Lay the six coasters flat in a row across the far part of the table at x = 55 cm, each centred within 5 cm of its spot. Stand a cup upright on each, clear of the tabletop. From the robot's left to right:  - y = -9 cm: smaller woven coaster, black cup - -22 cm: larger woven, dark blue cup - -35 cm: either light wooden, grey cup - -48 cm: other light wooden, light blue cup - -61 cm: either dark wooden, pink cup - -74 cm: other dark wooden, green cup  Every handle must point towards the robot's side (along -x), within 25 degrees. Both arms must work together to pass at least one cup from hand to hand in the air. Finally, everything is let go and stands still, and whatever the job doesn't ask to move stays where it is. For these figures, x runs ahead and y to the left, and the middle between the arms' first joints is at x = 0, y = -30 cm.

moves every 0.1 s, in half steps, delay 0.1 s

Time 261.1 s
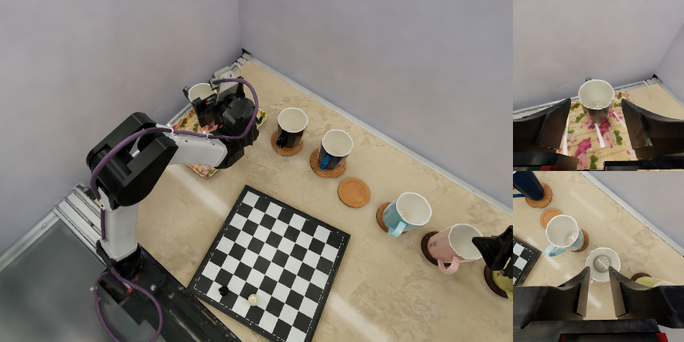C565 R612647280497559580600500504033 L462654380442500582582502558088

L499488499
L499492499
hold
hold
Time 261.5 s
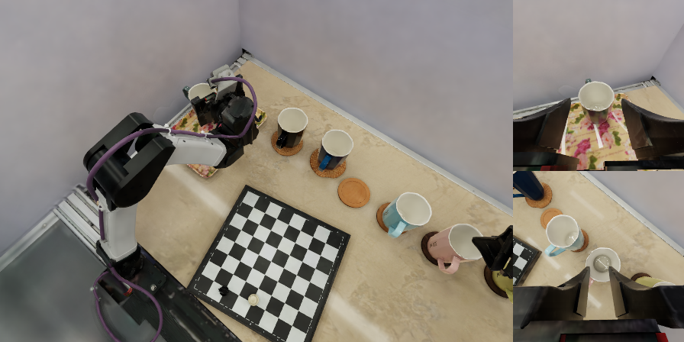C565 R612647280497559580600500504033 L462652380442500582582500558088

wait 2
L496524504
L490548510
L489570514
L490592516
L495602517
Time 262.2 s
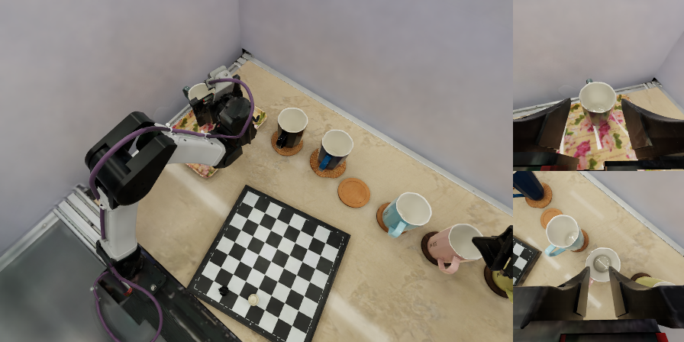C565 R612647280497559580600500504033 L460656381440500580580499560088

L496596516
L495582520500502500500
L492574523
L490568527
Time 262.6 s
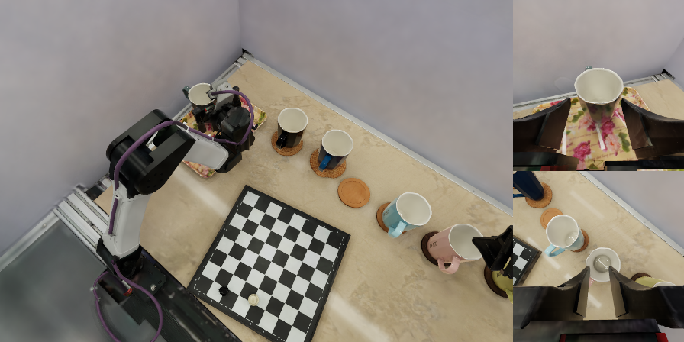C565 R612647280497559580600500504033 L458668383440500580580502560088

L490562530
L488552536
L485544538
L493530533
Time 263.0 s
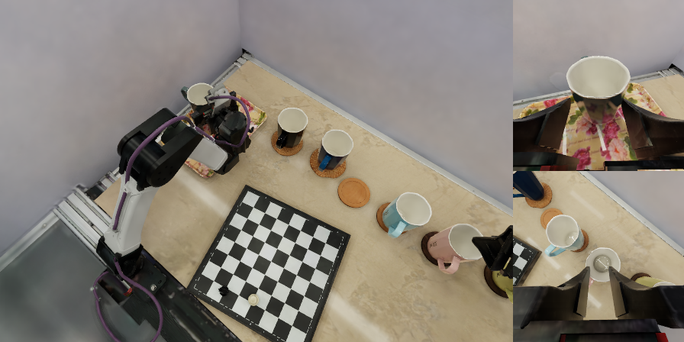C565 R612647280497559581600500504033 L455675386440501580580503560088

L502520524506504497500
L510516515506504497500
L511514511
L511514511
